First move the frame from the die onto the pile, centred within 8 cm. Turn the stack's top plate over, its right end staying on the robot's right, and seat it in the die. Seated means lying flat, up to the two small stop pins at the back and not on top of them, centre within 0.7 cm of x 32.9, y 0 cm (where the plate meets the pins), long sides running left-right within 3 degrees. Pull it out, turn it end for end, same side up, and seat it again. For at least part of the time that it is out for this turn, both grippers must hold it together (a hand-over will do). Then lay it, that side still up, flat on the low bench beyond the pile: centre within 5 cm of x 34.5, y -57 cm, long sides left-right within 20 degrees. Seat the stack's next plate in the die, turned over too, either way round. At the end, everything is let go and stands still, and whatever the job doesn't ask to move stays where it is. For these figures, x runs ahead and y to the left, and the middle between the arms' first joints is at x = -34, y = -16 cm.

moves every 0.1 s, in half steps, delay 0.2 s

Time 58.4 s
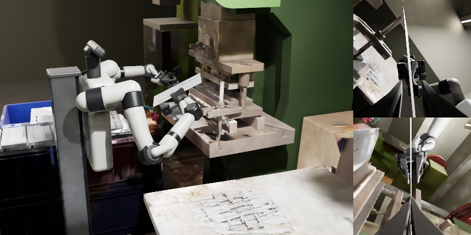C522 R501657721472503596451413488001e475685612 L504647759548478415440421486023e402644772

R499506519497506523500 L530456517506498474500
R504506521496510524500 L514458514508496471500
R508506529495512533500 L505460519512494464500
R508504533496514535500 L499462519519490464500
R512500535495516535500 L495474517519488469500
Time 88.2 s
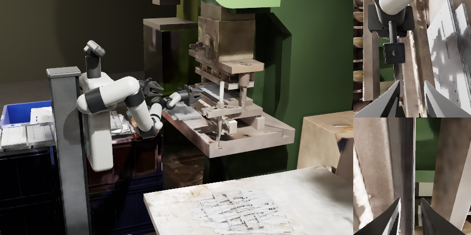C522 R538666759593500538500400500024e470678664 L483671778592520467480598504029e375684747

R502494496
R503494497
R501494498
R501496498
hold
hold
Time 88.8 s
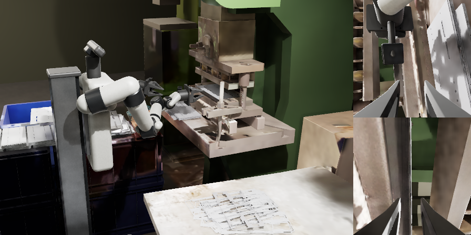C522 R538666759593499538499400500024e470678664 L483671778592520467480598504029e375684747

hold
R516504504
R528508511
R526508515499498502494
R517506516499498502494
R518500514499498502493
R518502514
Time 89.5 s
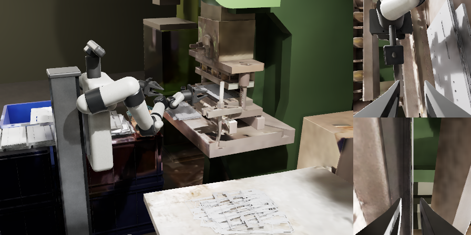C522 R543666760593499536499400500020e470677666 L483671778592520467480598504029e375684747

R511498509500498500484
R501500507500498500486
R498504506
R498504504
R498504504
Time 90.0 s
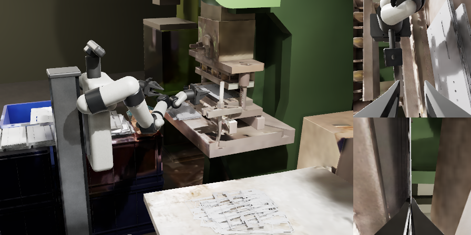C522 R546666761593499537499400500001e470675668 L483671778592520467480598504029e375684747

R498504504
R497496503
R494490500
R488484497
R481476492
R480476490501498498500
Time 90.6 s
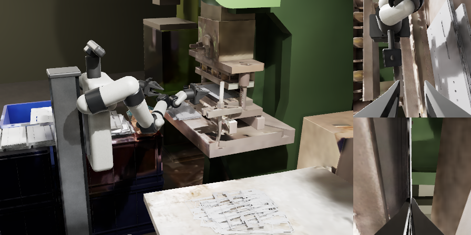C522 R545665762593501538501400500001e471675668 L483671778592520467480598504029e375684747

R482478491
R484482491
R486482492502498496500
R485480494502498494500
R485480494
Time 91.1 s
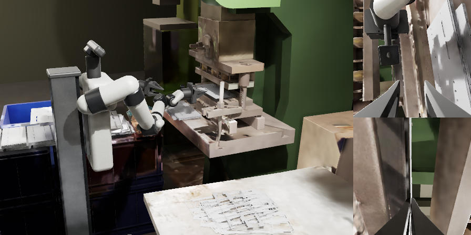C522 R541664760592502539502400501001e472676665 L483671778592520467480598504029e375684747

R485484494502498496500
R491482494
R495484496
R496488498
R496484500
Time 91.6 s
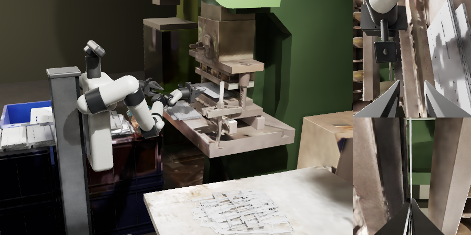C522 R539663759591501540501400500001e472677662 L483671778592520467480598504029e375684747

R496484500
R496486500
R498490499
R498494499
R498494499
hold
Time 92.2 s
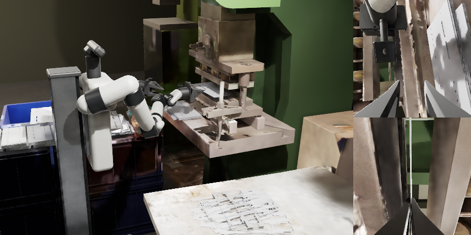C522 R538662759591500541500400500001e472677662 L483671778592520467480598504029e375684747

hold
hold
hold
R490498492500484500500
R479496483498466499500
R478502476496460498500
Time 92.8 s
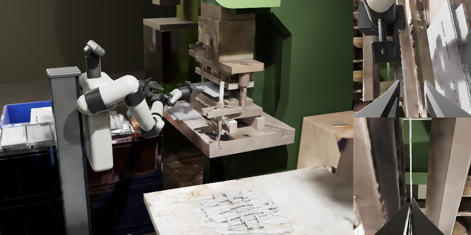C522 R538661759591499542500400499001e473678660 L483671778592520467480598504029e375684747

R482514471494462500500
R483506467497462501500
R485492462499462502500
R482492460500462504500
R478492459500462506500
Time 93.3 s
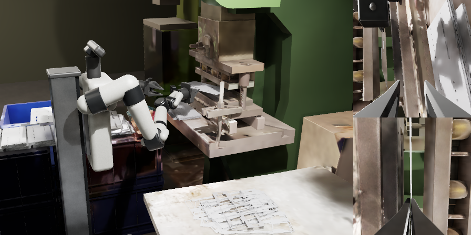C522 R530659754570501572499400501001e478682638 L483671778592520467480598504029e375684747

R481490456498464510500
R482486454497464512500
R485486453496466516500
R484488455495466517500
R483486452497464518500
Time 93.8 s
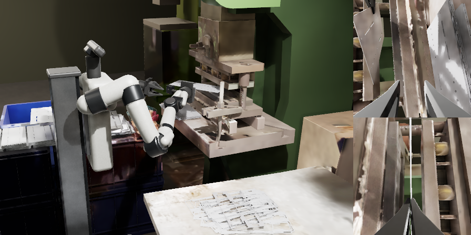C522 R524655744541506591507400503001e481678618 L483671778592520467480598504029e375684747

R484482448499464519500
R483478441500466517500
R481480434500466515500
R488486456501478509500
R490492455504484506500
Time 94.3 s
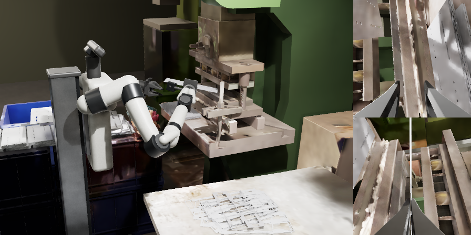C522 R519649731508511599519402509001e483672604 L483671778592520467480598504029e375684747

R486486440509480506500
R487484426510478506500e489468448
R493492454509488506500e495474465
R500490452511492505500
R495482438515488506500
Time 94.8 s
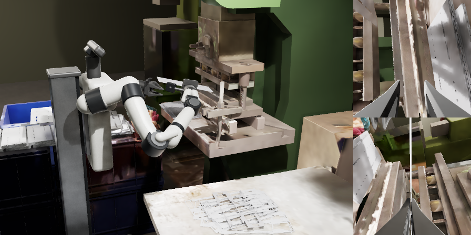C522 R513646717489507599521403509001e481666594 L483671778592520467480598504029e375684747

R494482424517486507500
R501492449511492505500
R501494449511494505500
R497488434516494504500
R499488422517496505500
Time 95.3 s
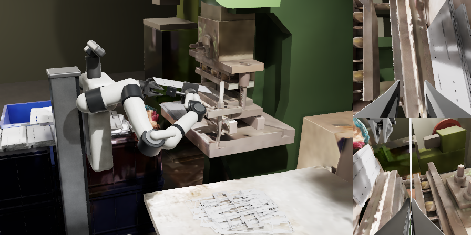C522 R511643704478498598522402503001e478662586 L483671778592520467480598504029e375684747

R500498448510498506500
R498498447511500505500
R495492433517502500500
R494494424519504501500
R497504449511502505500
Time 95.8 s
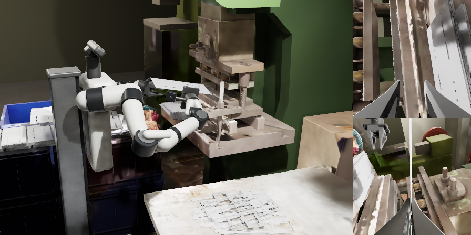C522 R510641687476487596521403491001e472659578 L483671778592520467480598504029e375684747

R503502450509504504500
R510496433511508500500
R514498424513508501500
R510506450507506503500
R528506453506512502500
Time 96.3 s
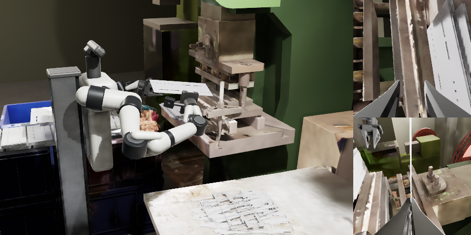C522 R510641674479481596517403484001e465659572 L483671778592520467480598504029e375684747

R540502445503516499500
R551508434501520498500
R531508456502512501500
R533510462501514503500
R547512454500520500500
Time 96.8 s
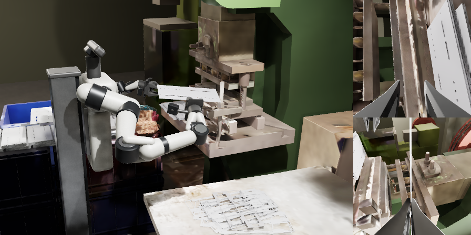C522 R518644661490481598514403482001e459662570 L483671778592520467480598504029e375684747

R559514444500528500500
R539512462499518502500
R538516466499518502500
R549520459497522501500
R562524450496528500500
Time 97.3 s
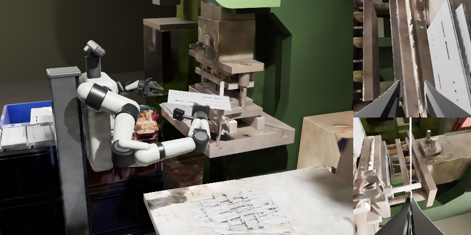C522 R527648653505483598511402483001e455665570 L483671778592520467480598504029e375684747

R541514463498518499500
R537516468500518500500
R549524464497522501500
R561530456498528504500
R541514467502518501500
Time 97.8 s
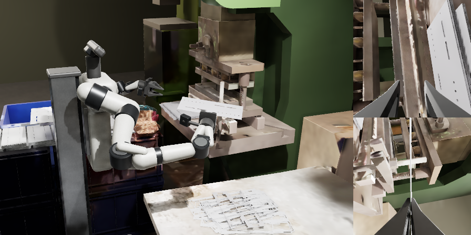C522 R538655645522489597508401486001e454668571 L483671778592520467480598504029e375684747

R537516472502518501500
R549524470499522502500
R558532463501526503500
R537518472502518501500
R538516476502518501500 L494524493507494503514
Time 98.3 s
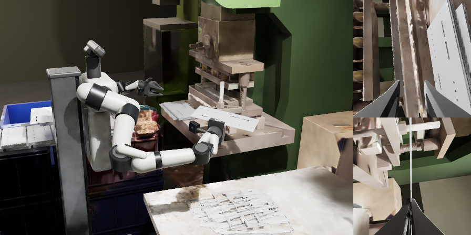C522 R551663638541494591508401490001e454671573 L483671778592520467480598504029e375684747

R548526477499522502500 L487550488516490509514
R557536471498526504500 L480564485517488511507
R535520478501518503500 L486540497509490506500
R535518482499516502500 L495538496504488502513
R546530482495520502500 L500550496504484502513
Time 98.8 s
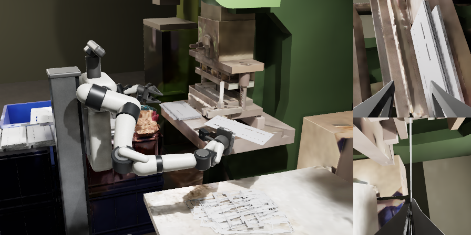C522 R563673632558499582510401492001e455674575 L481681774592530474472595512043e373688740

R556540480494524504500 L501562487503484503507
R535520484499516502500 L499544493499488502500
R535518488497516501500 L508530497494488498500
R546530488493520501500 L519534501491482496500
R552540489492522503500 L523542496488480497500
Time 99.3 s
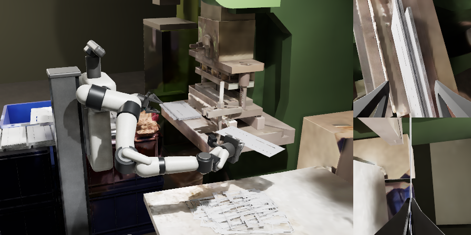C522 R572682630568507573513401497001e457675577 L481692773593533484468594512055e372694731

R553542487490524504500 L524522504493482497500
R551536491490524504500 L527508509495486496500
R545532495490520504500 L526498511497488497500
R529520497494512504500 L518494509500492496500
R524516495497510503500 L516492509502494496500
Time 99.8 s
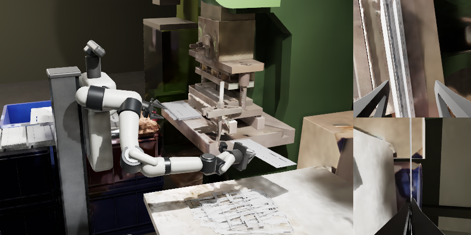C522 R585695629581518556518402506001e462677582 L487700773595532495468595500055e375699725

R524520495494510504500 L516496509501494498500
R523520496494510504500 L516494509
R519516497497508503500 L513494510501496498500e519508495
R516510498497508501500 L511496509e518508492
R514510497497506501500 L508498507500496500500
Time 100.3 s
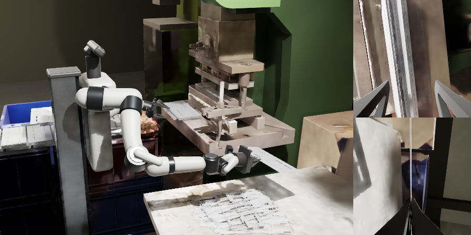C522 R590699629584523549521403510001e465677585 L490699774595531497469595500055e378700724

R512510496499506502500 L507502505
R511510494498506504500 L507502505502496501500
R510510496498506504500 L508500507
R510508497 L505500509
R506504496 L504496506
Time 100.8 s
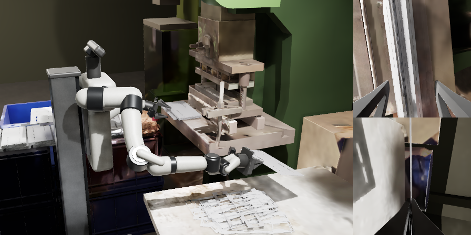C522 R593702629586526544523404512001e467678587 L492699775595531499469595500055e380701723

R503500497 L502498505
R503498497 L502500505
R502498496 L502500505
R502498496 L502500505
R502502494 L501498503
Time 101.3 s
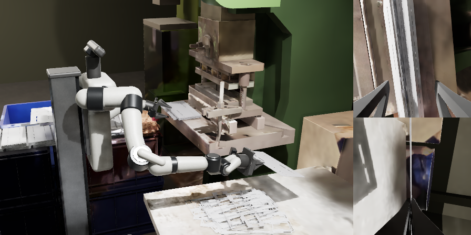C522 R593703629586527543524404512001e468678588 L493699775595531499469595500055e380701724

R502502496
hold
hold
hold
hold
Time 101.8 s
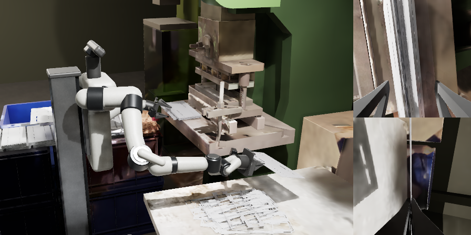C522 R594704628586527543525404512001e469678589 L493699775595531500469595500055e381701723

R520520504498504504500
R539544510494508509500
R532534511495506507500
R530530510498504504500
R536544508498506506500
R528536505498504506500
R515540517500500504500
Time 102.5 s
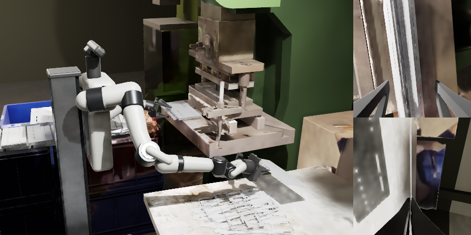C522 R602716628587535535533406513001e477677598 L493699775595531500469595500055e381701723

R518548514498502504500
R512536507
R505518515499498502500
R505508513
R505512504499500502514
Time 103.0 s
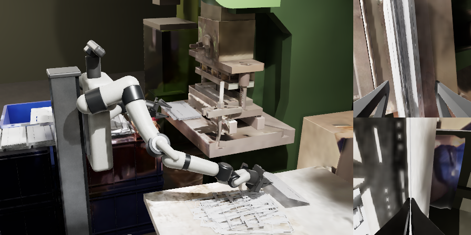C522 R604727630585541533539409514001e484674608 L493699775595531500469595500055e381701723

R501516503497500507506
R497516501495498513505
R494518498492500519500
R491522496492500520506
R491522490492500520505
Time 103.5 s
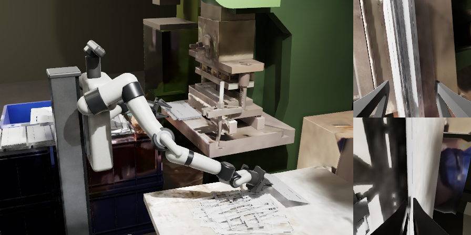C522 R605731631582547533544412517006e488670614 L493699775595531500469595500055e381701723

R493526486492502520505
R497524492492500519500
R490518498495500513505
R482512508499498508500
R484494491499500502505e470512431
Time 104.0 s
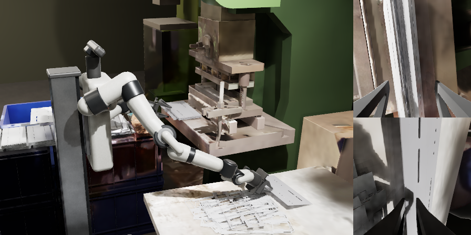C522 R603737629573562529558422523013e490668614 L493699775595531500469595500055e381701723

R485488472e451532402
R459496473497500503506e449516393
R444508462494502509505
R460478464495502507506
R483444472
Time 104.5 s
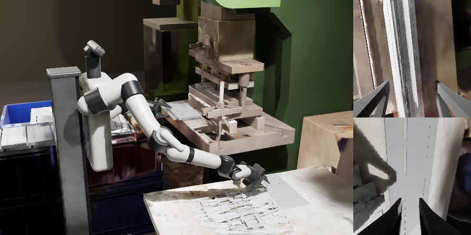C522 R599733631572562531558422522021e486665602 L493699775595531500469595500055e381701723

R494462483
R492498488
R488520493
R489520495
R491516494
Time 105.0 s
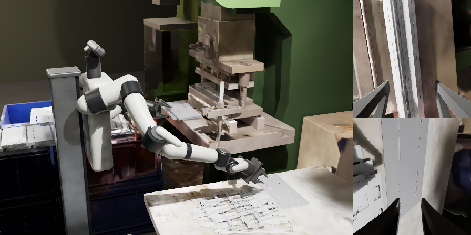C522 R596723627572563530558422524025e482660591 L493699775595531500469595500055e381701723

R493512495
R494510498
R496508498
R498504499
hold
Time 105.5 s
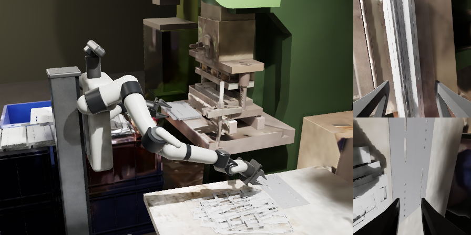C522 R595725627571564529559423524025e482660591 L493699775595531500469595500055e381701723

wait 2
L506502502
L510504506
L512504507500502500500
L510506506
L512506503
L506504500
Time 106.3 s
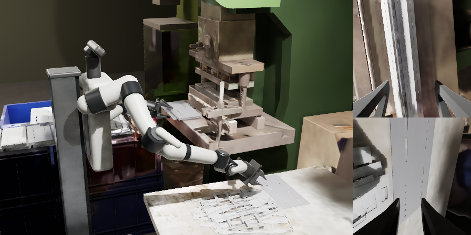C522 R595726627571564529559423524025e482660591 L495700777595531500469595499055e382701724

L504504502
L502508501
L503510499
L502508496
L502508496
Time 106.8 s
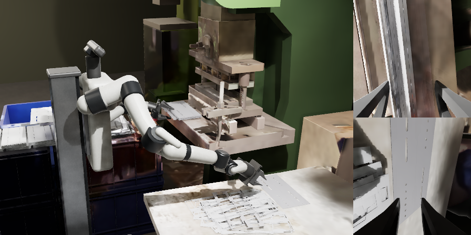C522 R595726627571564529559423524025e482660591 L496702777595531500469595499055e383701725

L499512497
L499516497
L499518497
L497520497
L497520497
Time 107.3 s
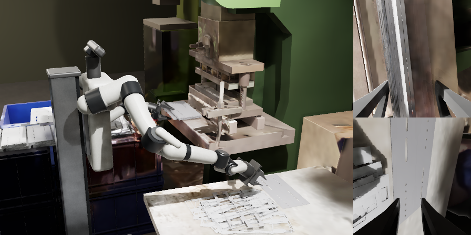C522 R595726627571564529559423524025e482660591 L497702777596529500471596500056e384701725

L500500500500500500500
hold
hold
L498504499
L495514496498502504500
L494522493498504506500
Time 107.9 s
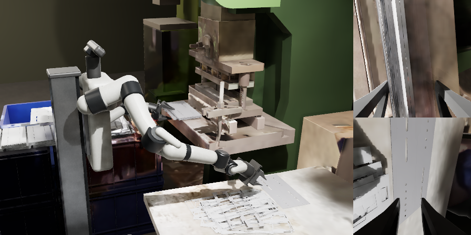C522 R595726627571564529559423524025e482660591 L497702777596528500472596501056e384701725

L488520493498504504500
L482518491498504504500
L473516487500504504500
L469518487500504504500
L466518488498504504500
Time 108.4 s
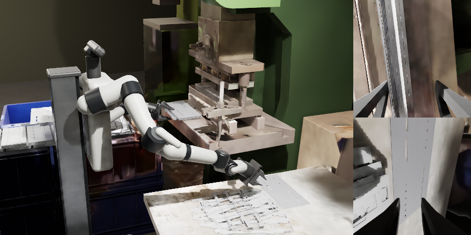C522 R595726627571564529559423524025e482660591 L496702776596528498472596501056e383701725

L466518488498504504500
L466518488500504506500
L468516489500504506500
L466516488500504504500
L469514487
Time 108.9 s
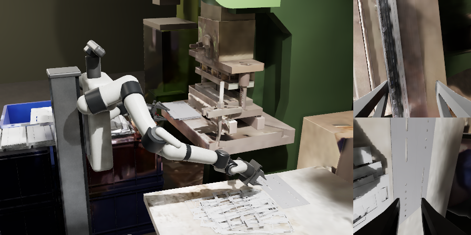C522 R595726627571564529559423524025e482660591 L490702774596528496472596501056e379700723

L472514489498504504500
L481498492
L490482498
L496486500
L498494499
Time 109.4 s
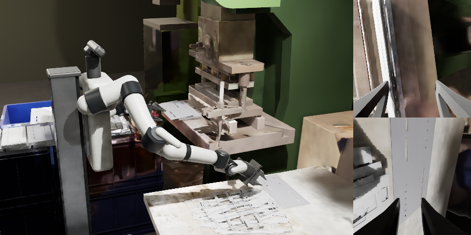C522 R595726627571564529559423524025e482660591 L484702772595530494470595502056e375699722

hold
hold
L501494498498506488486
L503486497496514477486
L509480495495518470481
L513476495497518471487
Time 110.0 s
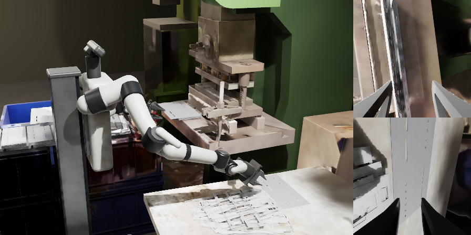C522 R595726627571564529559423524025e482660591 L484701772596526490474597502044e375699723

L512476492497518471480
L509478493495518470487
L508482497497512481480
L505490498499504493487
L501496498
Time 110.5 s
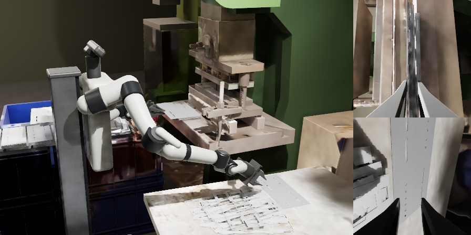C522 R595726627571564529559423524025e482660591 L486697771597502476498600500008e382699728

hold
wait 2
L501492498
L503486499
L504476502
L504468500
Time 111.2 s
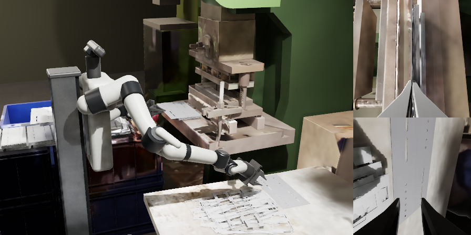C522 R595726627571564529559423524025e482660591 L486695771597500475500600500001e383699729

L507452503501510498500
L509442506501520498500
L509456506503514497500
L506476500503506497500
L502492496
